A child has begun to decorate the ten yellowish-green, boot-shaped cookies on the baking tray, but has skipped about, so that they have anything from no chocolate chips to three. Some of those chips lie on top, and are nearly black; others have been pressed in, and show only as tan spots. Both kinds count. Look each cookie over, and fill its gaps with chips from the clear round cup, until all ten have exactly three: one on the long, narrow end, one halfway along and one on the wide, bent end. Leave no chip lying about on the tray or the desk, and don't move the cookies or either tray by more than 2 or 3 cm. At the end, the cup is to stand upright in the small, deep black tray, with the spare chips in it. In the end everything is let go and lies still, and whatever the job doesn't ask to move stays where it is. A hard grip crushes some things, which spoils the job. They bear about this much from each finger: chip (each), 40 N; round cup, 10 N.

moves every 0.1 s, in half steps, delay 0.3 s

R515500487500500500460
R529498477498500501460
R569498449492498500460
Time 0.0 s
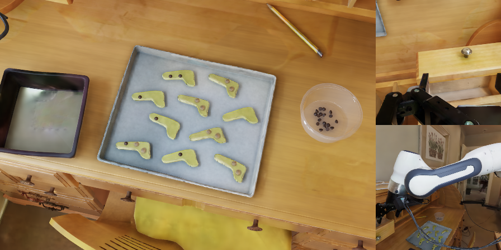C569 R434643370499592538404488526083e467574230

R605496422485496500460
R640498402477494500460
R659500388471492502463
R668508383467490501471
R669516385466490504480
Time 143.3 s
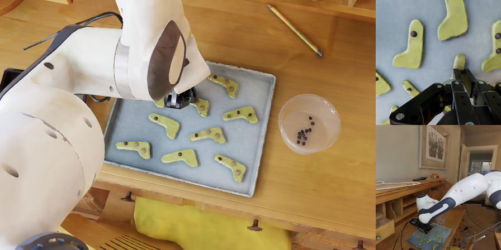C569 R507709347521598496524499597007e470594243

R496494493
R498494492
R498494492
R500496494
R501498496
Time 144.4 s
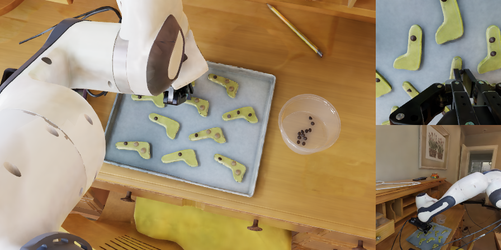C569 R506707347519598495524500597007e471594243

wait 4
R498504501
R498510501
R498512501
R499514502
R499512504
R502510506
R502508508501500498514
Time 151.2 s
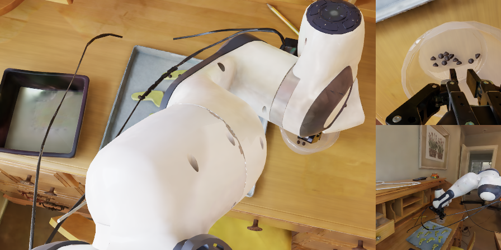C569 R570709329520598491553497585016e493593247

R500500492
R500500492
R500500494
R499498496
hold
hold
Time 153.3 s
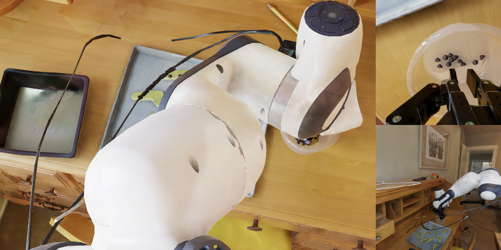C569 R569710327519598490554498584016e493592247

R497506511
R499506511
R503506510
R505508509
R506512507
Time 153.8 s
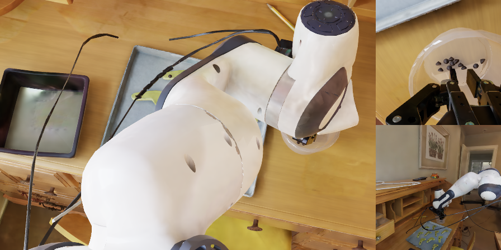C569 R567710328519598490554498584016e493592247

R506512507
R506510507
R507510509
R507508509
R507506509
R504504507
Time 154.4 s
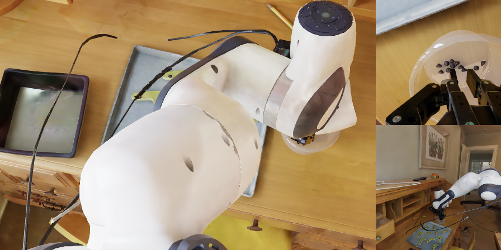C569 R567710328520598490554498584016e493593247

R506502507
R505500505
R504502501
R504502499
hold
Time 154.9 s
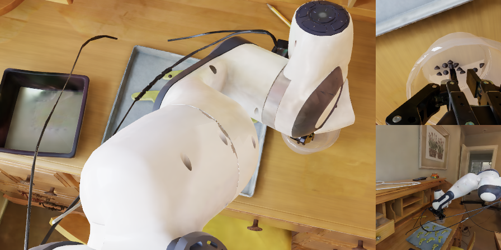C569 R568711329520597491553497585016e493594247

hold
hold
hold
hold
hold
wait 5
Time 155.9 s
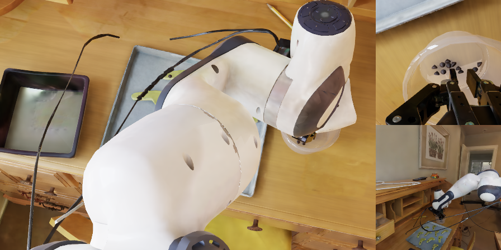C569 R568711329520598491554497584016e493594247

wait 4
R499500496498498501483
R499500498500498500483
R500500500500498500486
R499500502502498499494
R499500502502498499494
R499500502502498499494
hold
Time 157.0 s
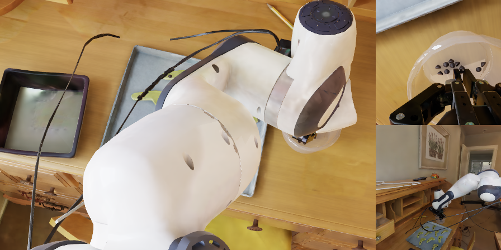C569 R568711329520598490554498584006e493594247

hold
hold
hold
hold
hold
hold
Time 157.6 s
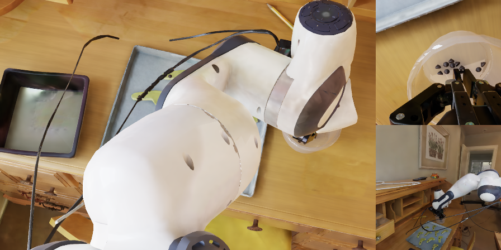C569 R568711329520598490553497585006e493594247

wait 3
R498484499
R498466499
R498428499
R498390499
R470378490
R441382475497498503494
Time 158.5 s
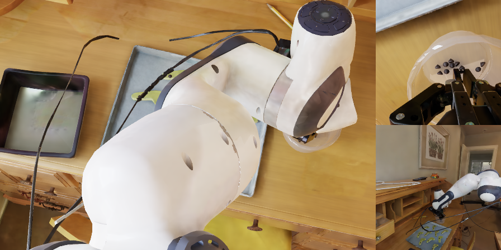C569 R569710330521597491553496585006e492593247

R394416458493486506494
R355450444493474506494
R331480434491462507494
R324494430493454504494
R324502430495452504494
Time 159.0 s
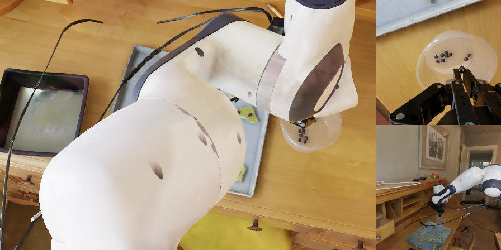C569 R558695331521598494548495588006e485584242

R326504431495450504494
R333508433495454505494
R341512439496458507494
R380522451498470507494
R418528461499482504494
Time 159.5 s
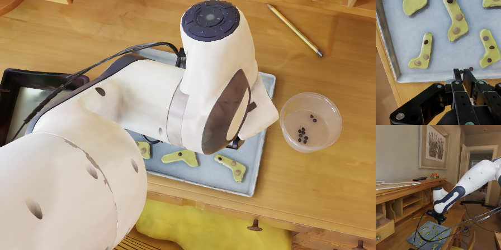C569 R526700322522597497521499598006e472575232

R461526474499492504494
R485520485
R496508495
hold
R499494504
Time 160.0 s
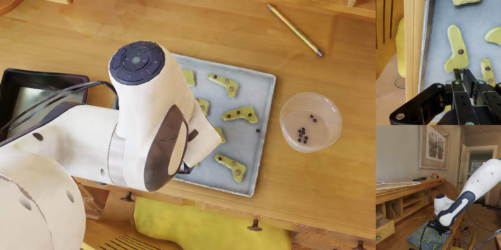C569 R509707315521598498508500600006e466572228

R499492504
R497492505
R497492505
R495492505
R495490505
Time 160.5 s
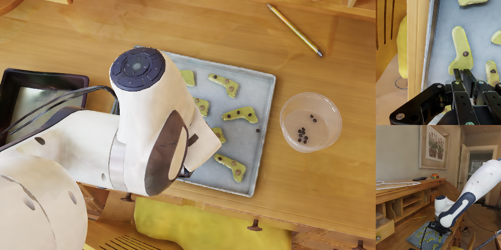C569 R510708315521598498509500600006e467572228

R497490503
R498494501
hold
R501502496
R501502496
